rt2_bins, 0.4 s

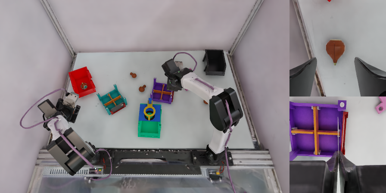R 372 -118 109, 51 -6 -86, -14 -99 -2, 1. L 236 462 82, 72 3 -69, -27 -91 -33, 63. Camera -174 13 968, 50 3 -87, 1 -100 -3

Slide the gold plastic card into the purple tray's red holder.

0 128 128 128 128 128 129 255 128 128 128 128 128 128 63
